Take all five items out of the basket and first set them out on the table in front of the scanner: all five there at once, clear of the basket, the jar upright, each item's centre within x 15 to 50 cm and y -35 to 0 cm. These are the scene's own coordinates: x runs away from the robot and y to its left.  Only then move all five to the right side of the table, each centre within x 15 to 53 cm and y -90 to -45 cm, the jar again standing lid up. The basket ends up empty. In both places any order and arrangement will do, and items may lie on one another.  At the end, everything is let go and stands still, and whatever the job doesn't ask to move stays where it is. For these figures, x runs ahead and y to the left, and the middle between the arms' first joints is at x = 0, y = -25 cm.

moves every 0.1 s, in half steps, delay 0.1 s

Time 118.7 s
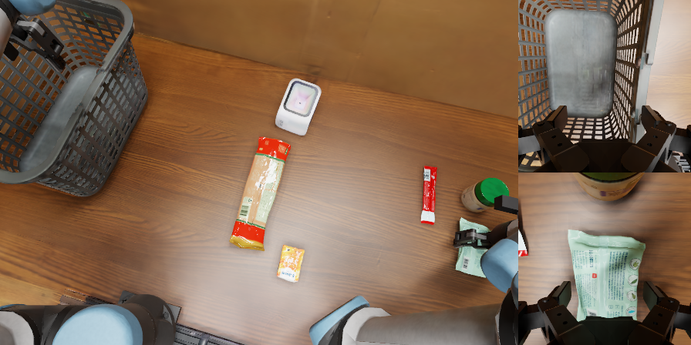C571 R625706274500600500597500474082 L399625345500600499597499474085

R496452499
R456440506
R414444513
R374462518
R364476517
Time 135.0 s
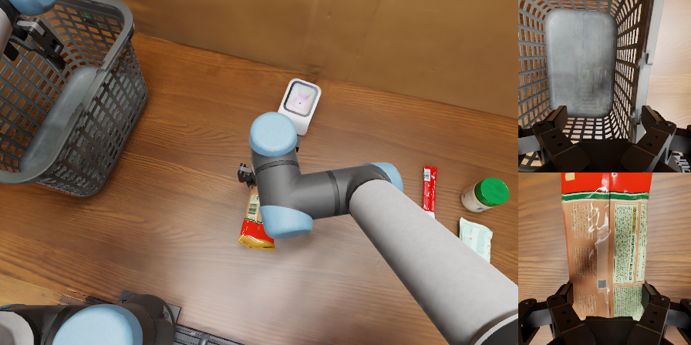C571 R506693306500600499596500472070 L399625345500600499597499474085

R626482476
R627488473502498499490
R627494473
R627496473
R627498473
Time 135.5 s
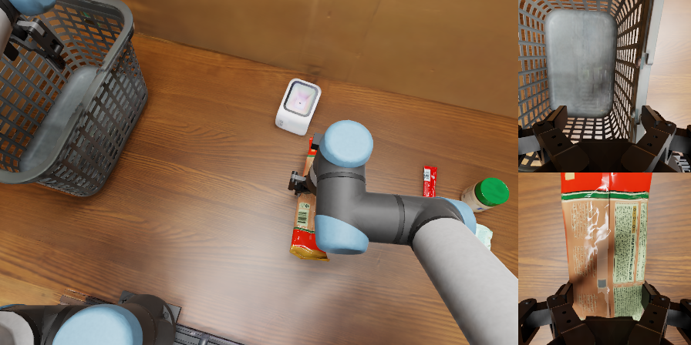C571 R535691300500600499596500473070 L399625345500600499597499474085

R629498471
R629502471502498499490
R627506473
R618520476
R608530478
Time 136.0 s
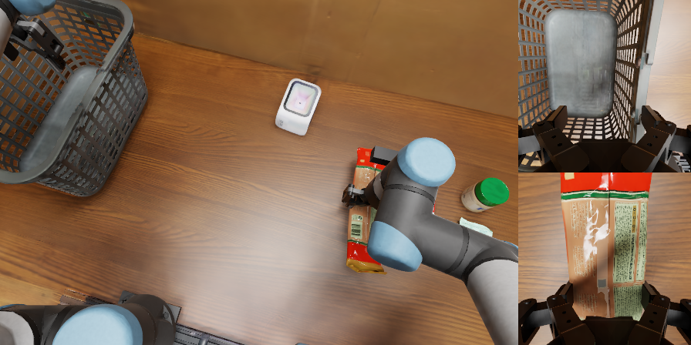C571 R564693294500600500596500474070 L399625345500600499597499474085

R574544484
R547550489
R517546495
R508540498
R502530499
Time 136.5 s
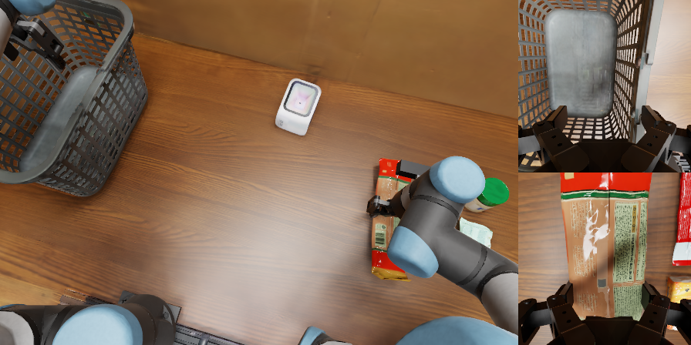C571 R575702291500600500596500474070 L399625345500600499597499474085

R502526499
R500512500
R499506498
hold
hold
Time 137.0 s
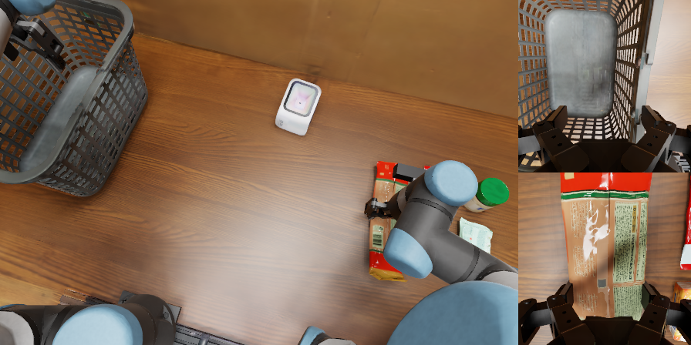C571 R575706291500600500597500474070 L399625345500600499597499474085

hold
hold
R500500500500498500515
R500500500500498500515
R500476500500500500515
R500452500500500500509
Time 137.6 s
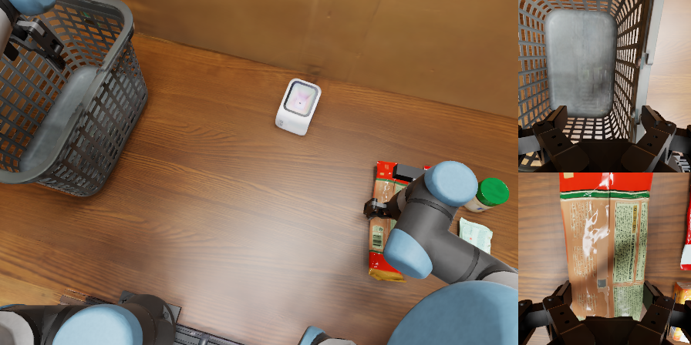C571 R574705291500600500597500474085 L399625345500600499597499474085

R504414515
R510394530
R516374552
R516372560
R515378562
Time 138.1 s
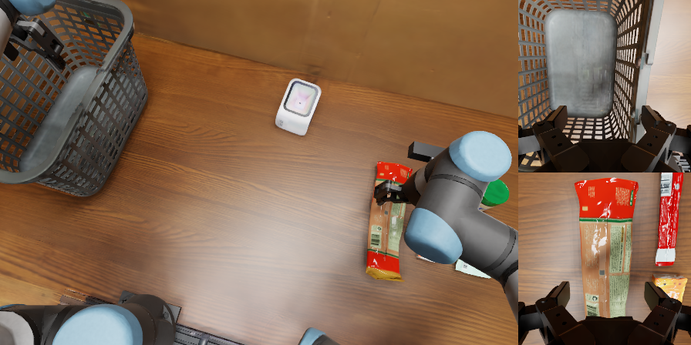C571 R576685297500600500597500474085 L399625345500600499597499474085

R514386558
R513408546
R511424539
R506458521
R501480510
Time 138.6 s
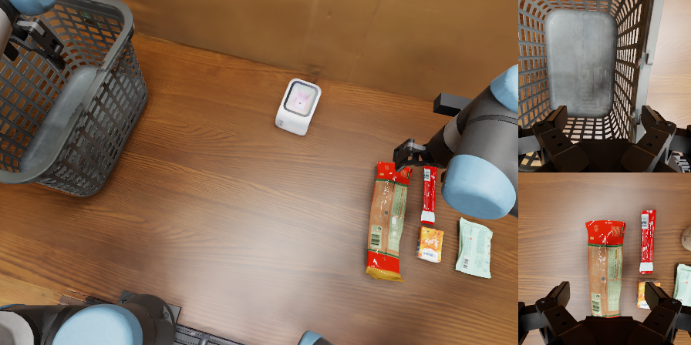C571 R579662308500600500597500474085 L399625345500600499597499474085

hold
hold
hold
hold
hold
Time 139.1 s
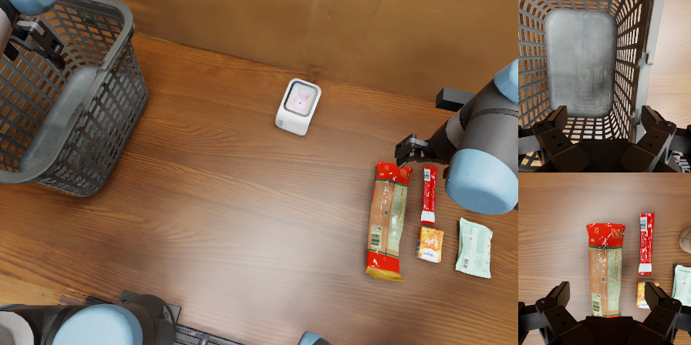C571 R579662308500600500597500475085 L399625345500600499597499474085

hold
hold
hold
hold
hold
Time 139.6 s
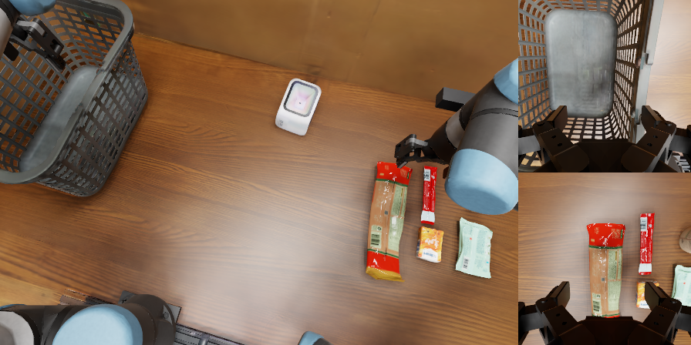C571 R579662308500600500597500475085 L399625345500600499597499474085

hold
hold
hold
hold
hold
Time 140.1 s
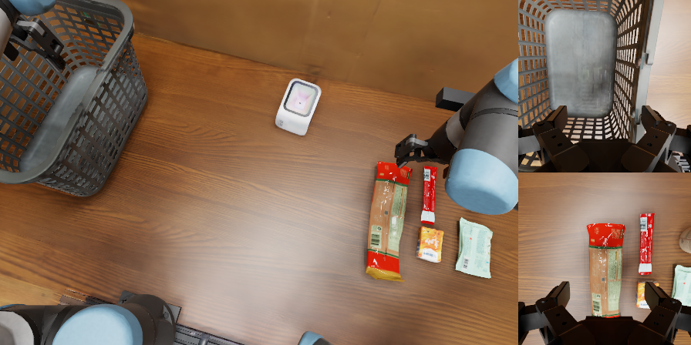C571 R579662308500600500597500475085 L399625345500600499597499474085

done
